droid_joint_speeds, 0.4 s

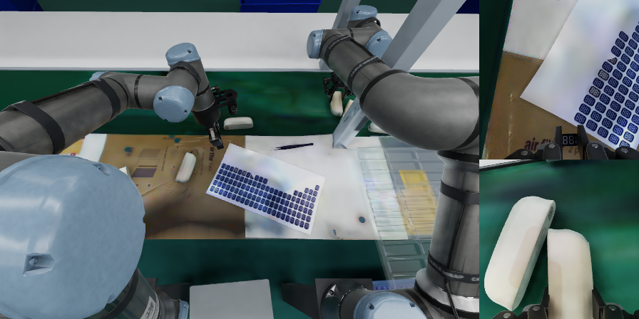R joints -86 -139 -63 -83 89 -168, 717 -392 16, -26 -4 -96, 13 99 -7, 40. L joints -96 -109 -105 -69 76 74, 479 55 81, -24 -23 -94, -95 -17 28, 18. Camera 88 -10 774, 43 0 -90, 0 -100 0

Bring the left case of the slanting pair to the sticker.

[0.00, 0.03, 0.03, -0.06, 0.00, 0.00, 1.00, 0.14, -0.01, 0.11, -0.21, -0.17, -0.23, 0.91]
